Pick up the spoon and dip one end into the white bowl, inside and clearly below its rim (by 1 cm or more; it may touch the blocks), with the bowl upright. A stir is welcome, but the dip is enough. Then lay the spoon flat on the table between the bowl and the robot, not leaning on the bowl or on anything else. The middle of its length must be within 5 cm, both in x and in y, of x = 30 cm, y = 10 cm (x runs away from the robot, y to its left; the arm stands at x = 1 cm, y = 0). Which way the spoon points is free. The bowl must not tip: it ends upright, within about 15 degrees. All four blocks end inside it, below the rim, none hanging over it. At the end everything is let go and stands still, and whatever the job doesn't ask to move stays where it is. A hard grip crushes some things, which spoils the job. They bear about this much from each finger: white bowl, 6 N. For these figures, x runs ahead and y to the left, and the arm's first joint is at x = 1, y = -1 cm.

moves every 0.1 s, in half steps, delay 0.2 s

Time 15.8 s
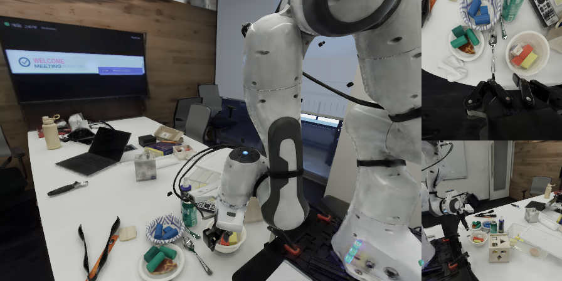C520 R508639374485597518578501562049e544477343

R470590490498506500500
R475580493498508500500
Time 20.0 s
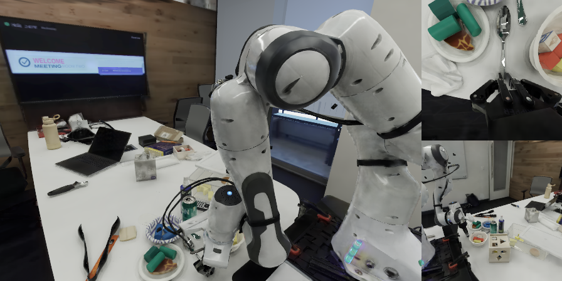C520 R502663371487598518579500561018e528501340

R510396483491514493490
R508374487487518492490
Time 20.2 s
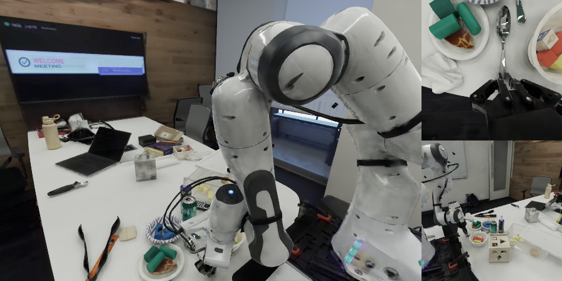C520 R503661370487598517580500560018e530499340

R513358490478526487490
R518348496470534486490
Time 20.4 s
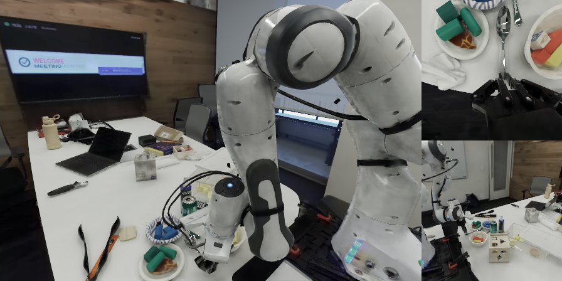C520 R503656369489598516581499559018e533492342

R523356503466538484490
R524368513466540486490
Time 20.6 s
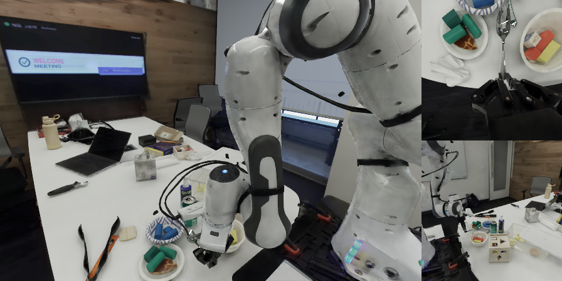C520 R504648367494599512584499554018e539482348

R526392517466540488490
R530414512466540488490
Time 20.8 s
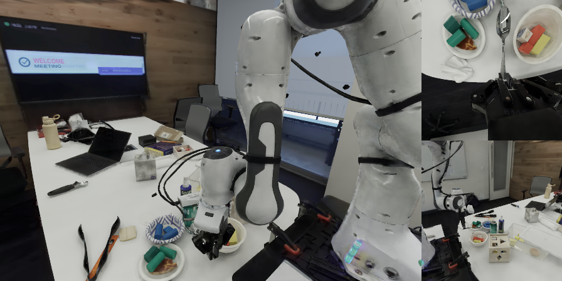C520 R505638367499600503589500545018e549473358

R529438504464538488490
R526452499464538490490
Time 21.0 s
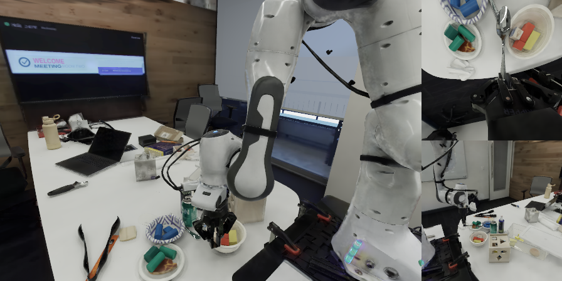C520 R506630369502600494594500535018e558467367

R522466499463538493490
R518472500463538495490
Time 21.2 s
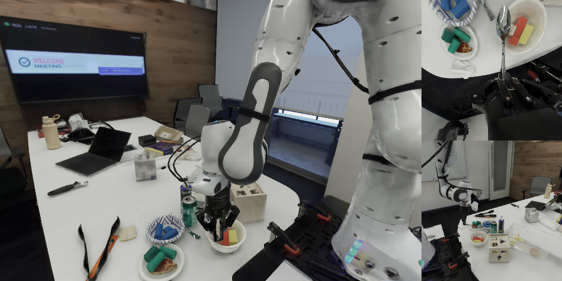C520 R509626370504599484597500525018e564464371

R514478500463536497490
R508482501464536499490
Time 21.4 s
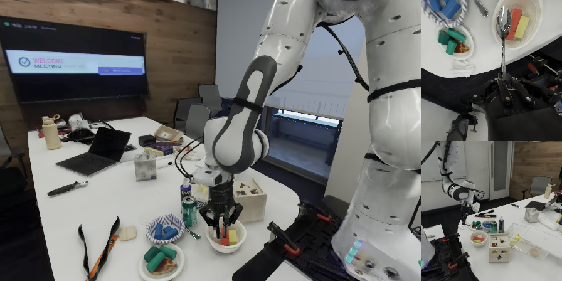C520 R511624370504597475599500515018e567463373

R500484500472528502490
R494488499474524503490
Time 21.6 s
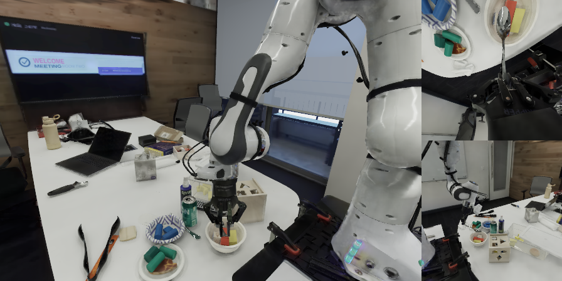C520 R513623370503594466600499506018e570463376

R492492497476522503490
R489494493480516503490
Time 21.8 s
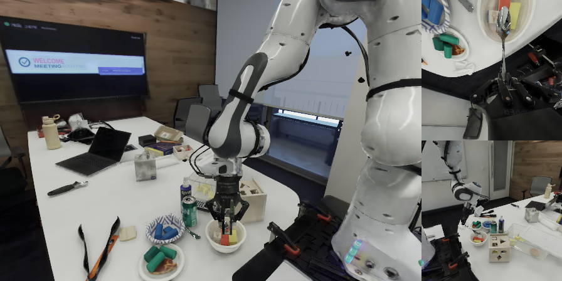C520 R515622371500592460600499499018e571463378

R485496496486510502490
R483498494490506501490
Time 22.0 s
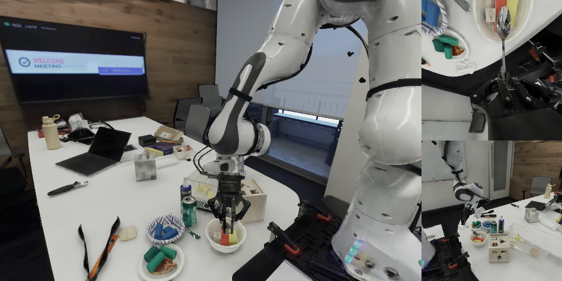C520 R516621371498590456600500494018e573463379

R481498492492504503490
R481498492494504503490
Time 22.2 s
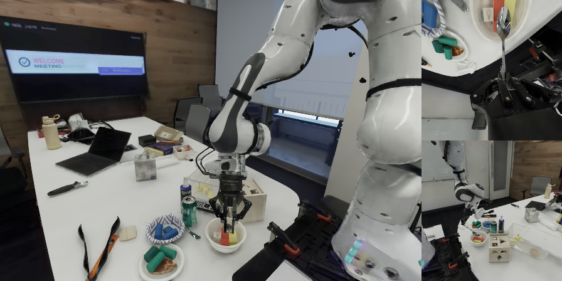C520 R516621371497589454600499492018e573463380

R481498494494504503490
R486500498
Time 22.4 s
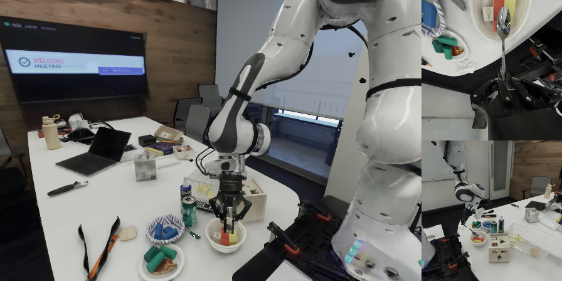C520 R516621371497588453600499492018e573463380

R490500499
R496502501
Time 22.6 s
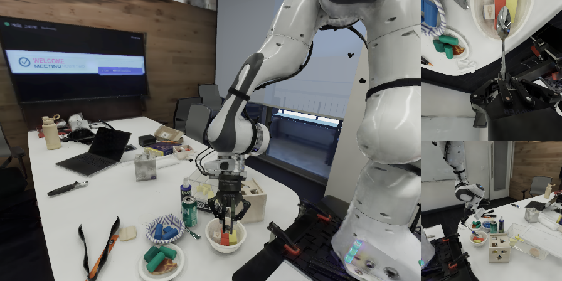C520 R515621370496588453600500491018e573463381

hold
hold
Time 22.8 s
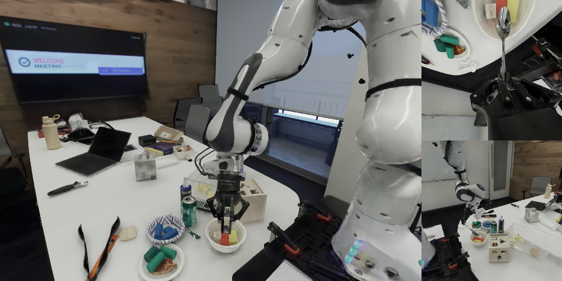C520 R514621370495587452600500490018e573464381

hold
hold
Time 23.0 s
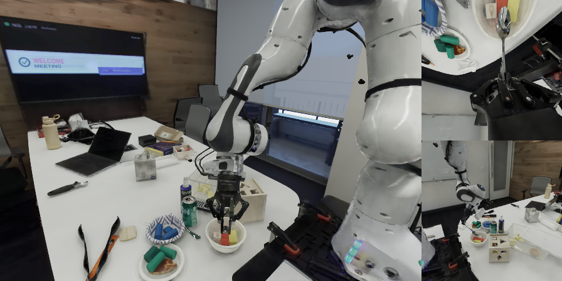C520 R514621370495587451599500490018e572464382

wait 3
R500512502
R500524502
R500532502
R501538504
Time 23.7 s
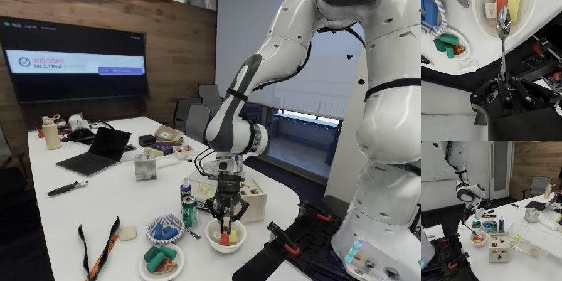C520 R514622370495587451600500490018e572464382

R499532506
R499530508
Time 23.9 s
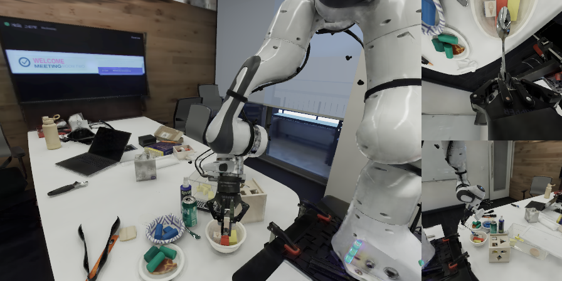C520 R514623369495587450600500490018e572465383

R497530508
R497530508
